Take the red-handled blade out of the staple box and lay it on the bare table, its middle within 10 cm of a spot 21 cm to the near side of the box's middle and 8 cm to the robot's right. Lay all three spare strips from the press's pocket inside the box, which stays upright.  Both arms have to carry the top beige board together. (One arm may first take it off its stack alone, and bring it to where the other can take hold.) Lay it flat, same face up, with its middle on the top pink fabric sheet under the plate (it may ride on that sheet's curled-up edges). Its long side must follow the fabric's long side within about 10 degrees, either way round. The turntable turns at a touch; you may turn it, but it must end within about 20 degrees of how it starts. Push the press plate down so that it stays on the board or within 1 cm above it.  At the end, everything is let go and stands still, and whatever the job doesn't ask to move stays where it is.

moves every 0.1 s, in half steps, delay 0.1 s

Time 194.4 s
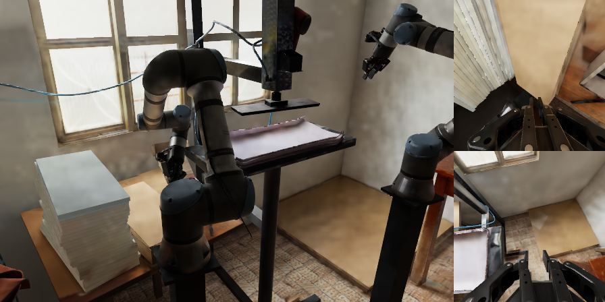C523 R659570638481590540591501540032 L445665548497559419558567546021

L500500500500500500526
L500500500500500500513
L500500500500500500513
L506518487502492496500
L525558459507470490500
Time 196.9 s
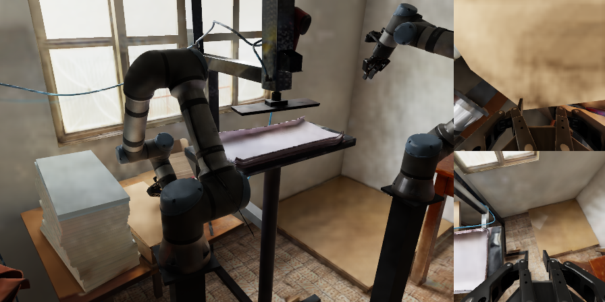C523 R659570638481590540591501540032 L459689532544564437537551577054

L513502502500504500500
L514502503
L517502502500506500500
L517500502
L517500502
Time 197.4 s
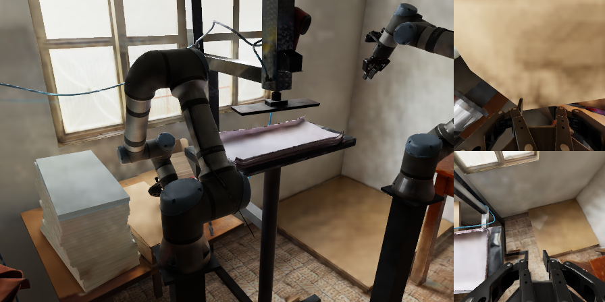C523 R659570638481590540591501540032 L460689532543564436538551577055

L517500502500506500500
L500500500500500500500
hold
hold
hold
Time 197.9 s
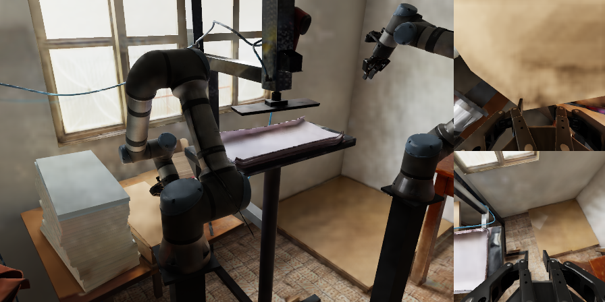C523 R659570638481590540591501540032 L461689532543564436539551577054

hold
L498498499
L500492500
L502488501
L502488501
L503490499
L503494499
L503496499
hold
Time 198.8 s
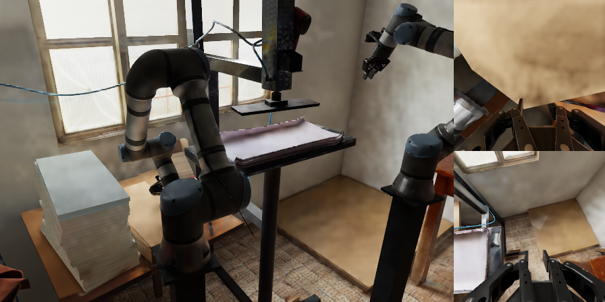C523 R659570638481590540591501540032 L461688532543564436538551577054

hold
L502502501
L502506501
L500508500
L500510500
L500510500
L500508500
L502506501498502499500
L506506501
L508504502500504500500
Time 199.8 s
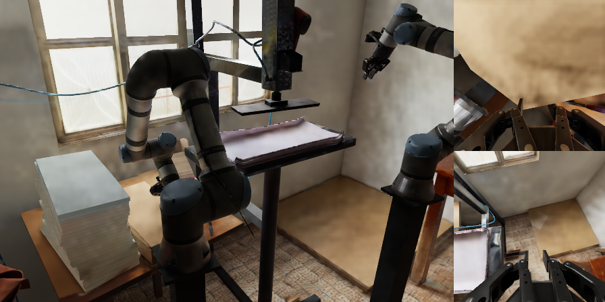C523 R659570638481590540591501540032 L461689532543564436539551577054

L510502503
L511502501500504500500
L511500501
L508500502
L508500502500504500500
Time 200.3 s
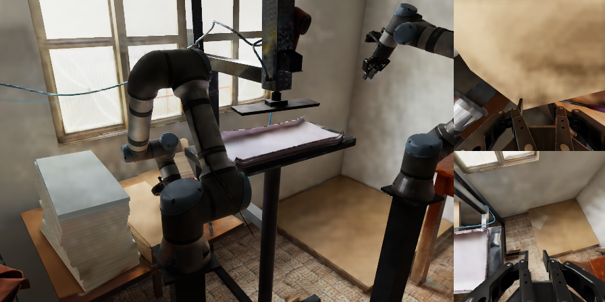C523 R659570638481590540591501540032 L462689532542564435540551576054

L508500502
L508500502
L508500502
L508500502500504500500
L508500502
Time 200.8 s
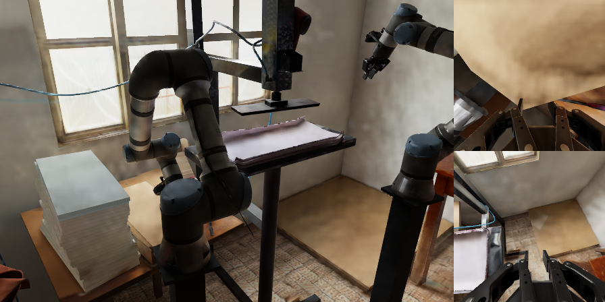C523 R659570638481590540591501540032 L463689532541563434541552575054

L506500501
L506500501
L506500501
L506500501500502500500
L506500501
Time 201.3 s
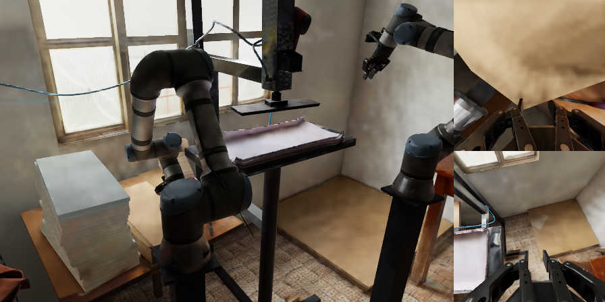C523 R659570638481590540591501540032 L465689532540563434542552575054

L506500501
L506500501
L506500501500502500500
L506500501
L504500500
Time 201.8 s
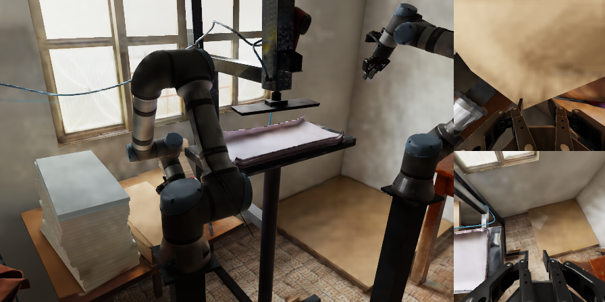C523 R659570638481590540591501540032 L465689532539563433543552574054

hold
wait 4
L496490509497506501500
L486466524489520499500
L479440543483532498500
L477432547480536499500
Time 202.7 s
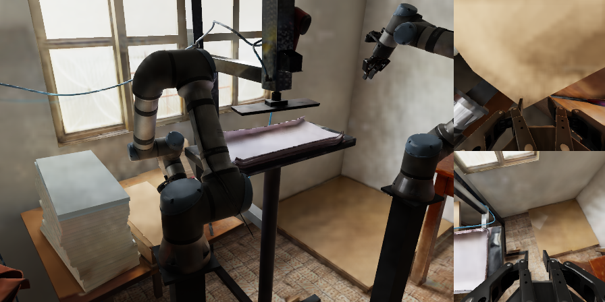C523 R659570638481590540591501540032 L466688533537562431545553572054

L482444538485528499500
L488460525489520499500
L493478514494510499500
L497488507
L498494504
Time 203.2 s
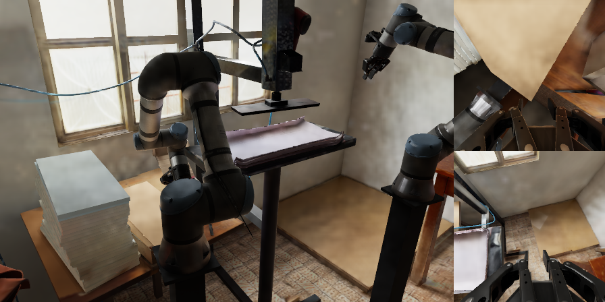C523 R659570638481590540591501540032 L463681538527557423554557561054

L498498504
hold
L498502499499502502475
L497504496498504504475
L496510494492510507475
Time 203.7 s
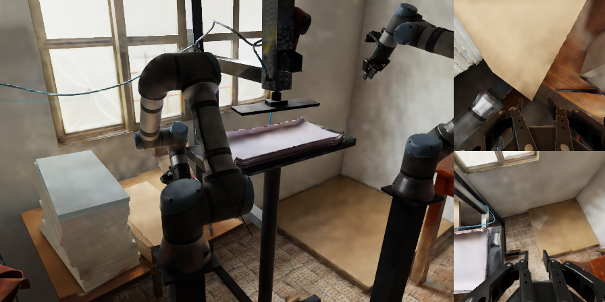C523 R659570638481590540591501540032 L463680539527556422555558560054

L495514493489514513490
L493514492488516512488
L494516490487516514500
L494516490487516514500
L494514490487516514500
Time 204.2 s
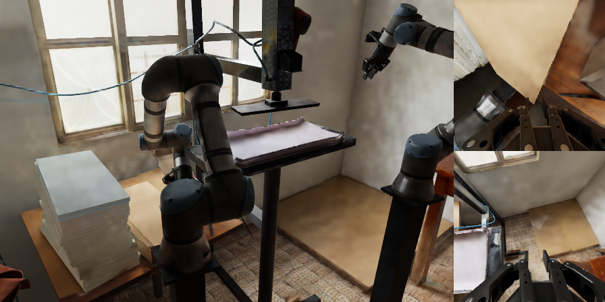C523 R659570638481590540591501540032 L462682538518553417556564553029

L495512493488514512500
L495512493488512510500
L495512493491512509500
L496510494491510509500
L496510494492510507500
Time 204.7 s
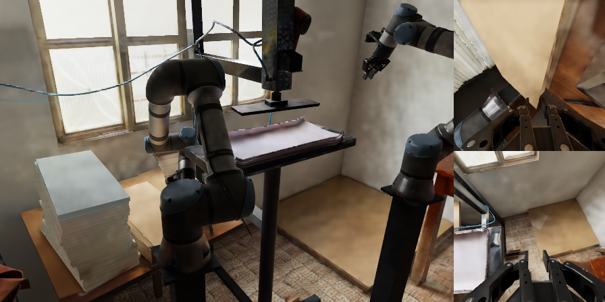C523 R659570638481590540591501540032 L461684537509549413555570545029

L497508496493508505500
L497508496493506505500
L497506496495506506500
L497506496495506506500
L498506495495506506500
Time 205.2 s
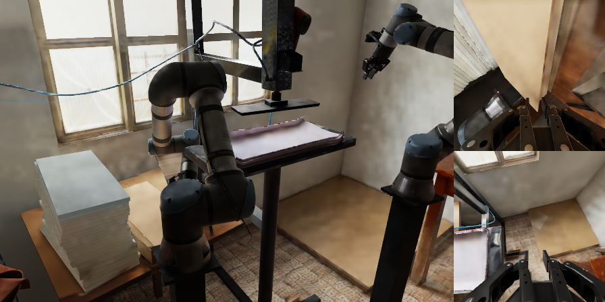C523 R659570638481590540591501540032 L461685536503546411555573540029

L497506496496506505500
L498506495496506505500
L497506496496506505500
L497506496495506506500
L497506496496506505500
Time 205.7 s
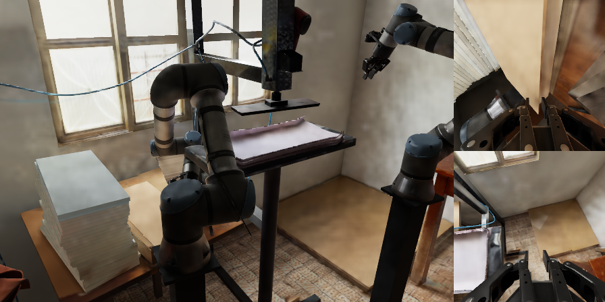C523 R659570638481590540591501540032 L460686536499543410554576536029

L497506496496506505500
L498506495496506505500
L498506495496504505500
L499504497496504505500
L499504497
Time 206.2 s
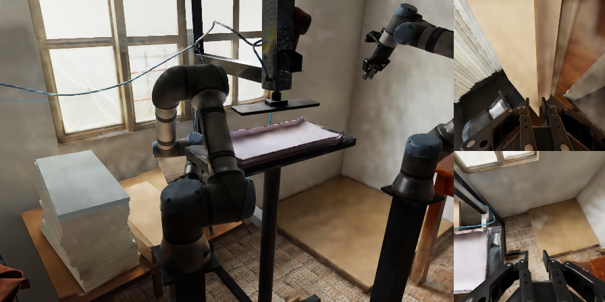C523 R659570638481590540591501540032 L460687535495541409554578532029

hold
hold
hold
hold
hold
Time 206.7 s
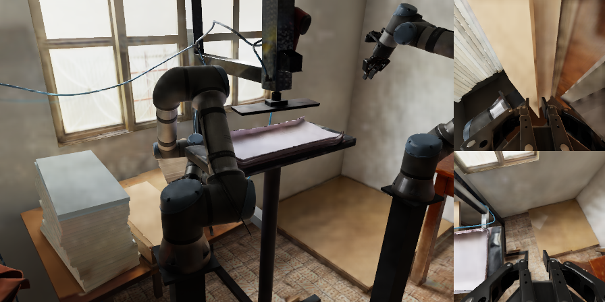C523 R659570638481590540591501540032 L460687535494540408553579531029

hold
L500500500501500498472
L500500500501500498472
L500500500501500498472
hold
L500500500500498500485
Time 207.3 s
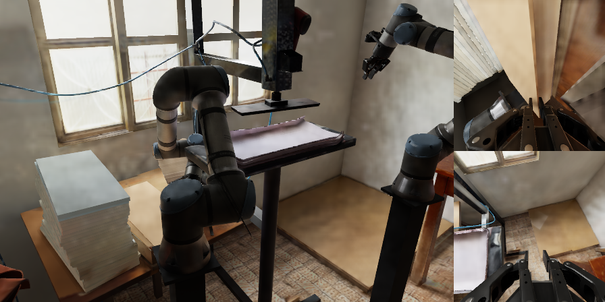C523 R659570638481590540591501540032 L460687535494540408553579531016

L500500500500498500485
L502492501497498505485
L505474503492496516490
L512450508484496532490
L517424511477496547490
L520408514474498558486
L520402514474498558489
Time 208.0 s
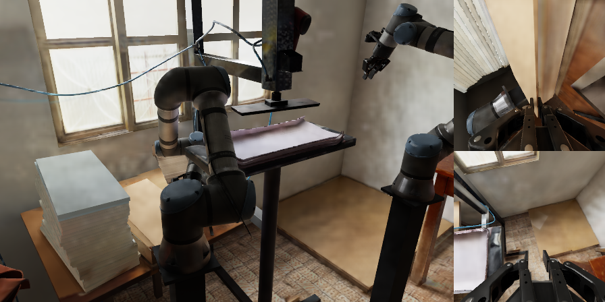C523 R659570638481590540591501540032 L461682535492534406544586528011

L515416514478500549492
L511440510485500535494
L507464508491502522500
L505480504494502513500
L501490503497502507500
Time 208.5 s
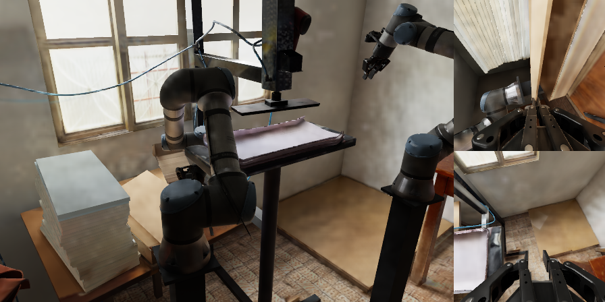C523 R659570638481590540591501540032 L463671537486522404523596519004

L502496501
hold
hold
hold
hold
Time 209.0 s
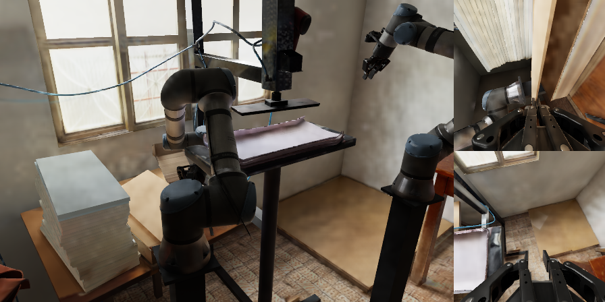C523 R659570638481590540591501540032 L463670537485521403520596517004

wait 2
L482492527508498497497
L435470593527496495497
L370428670549496495497
L378430659546496496497
L331388696559496498497
L367406645545498500497
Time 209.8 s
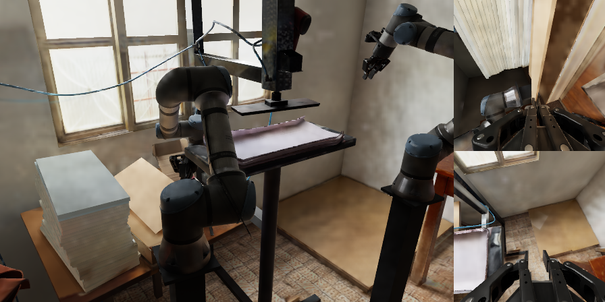C523 R659570638481590540591501540032 L453665552486535407522592531004

L344378651548498501497
L359382625543498503497
L391406592532500502497
L427434558521500502497
L458462531513500502497
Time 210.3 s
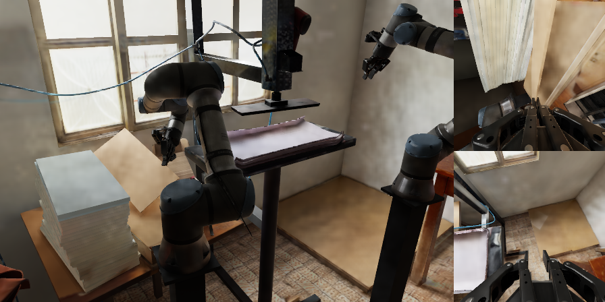C523 R659570638481590540591501540032 L432650573487555417521583551004

L477478515506500501497
L488488507
L494492504
L497494501
hold
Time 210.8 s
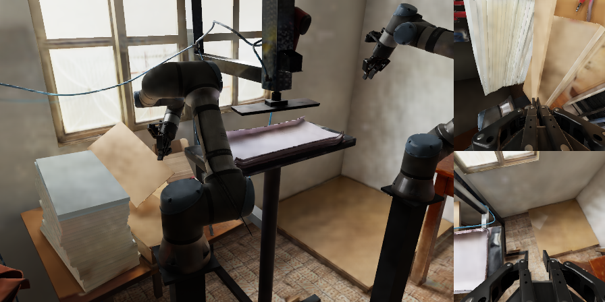C523 R659570638481590540591501540032 L429647576487558419521581555004

hold
hold
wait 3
L505496494
L519474485497506501497
L537442465494514504497
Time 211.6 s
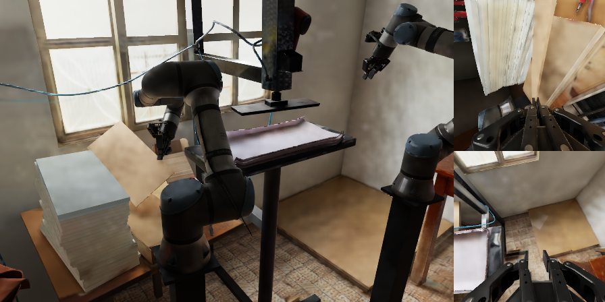C523 R659570638481590540591501540032 L429646576487558420521581555004

L562402441488526505497
L583364411485536508497
L602332378482548509497
L615308347479556512497
L591346373482546509497
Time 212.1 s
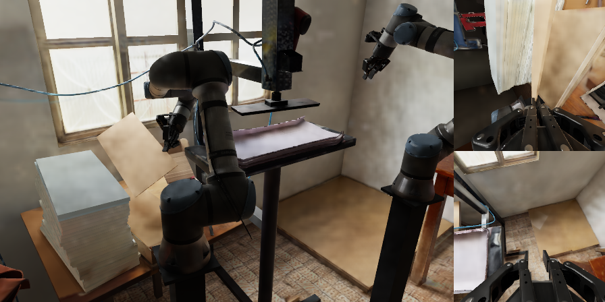C523 R659570638481590540591501540032 L438630565474552419526585546004

L590338351481552511497
L587336326480560515497
L567370357483548512497
L563362328480558513497
L557364305480564515497
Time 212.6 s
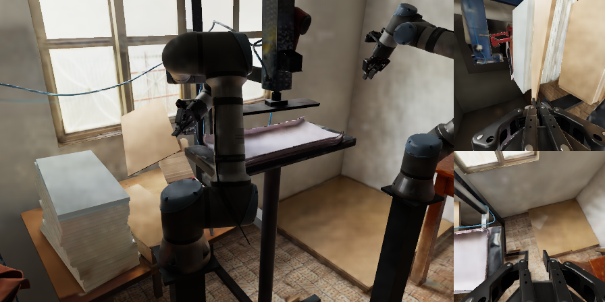C523 R659570638481590540591501540032 L452606542449542425531590530004

L547364276476574517497
L533396318482560514497
L519410309481564515497
L502428308481568515497
L489442299481574517497
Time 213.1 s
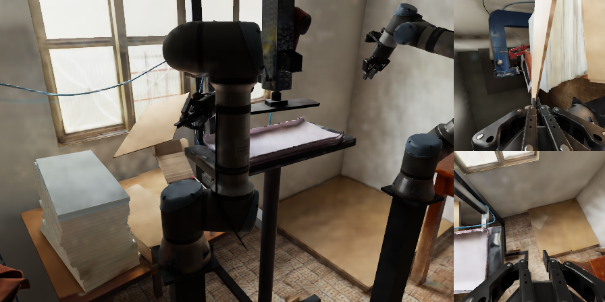C523 R659570638481590540591501540032 L459587513424530442530595510004

L475462301480578519497
L463484315480576519497
L455504340482572518497
L453520368483566516497
L455528396487556514497
